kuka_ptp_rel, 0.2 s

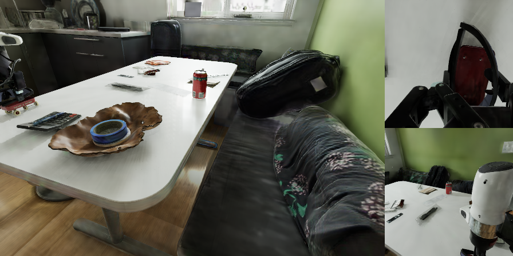R joints 30 21 16 -136 -18 158 30, 330 373 60, 0 -1 -100, -51 86 -1, 59. Camera 267 -510 327, 66 55 -51, 65 -76 4

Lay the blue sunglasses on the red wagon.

PTP_REL {A1 -0.15, A2 0.18, A3 0.21, A4 0.39, A5 0.44, A6 -0.59, A7 -0.16}
GRIP(88.6)
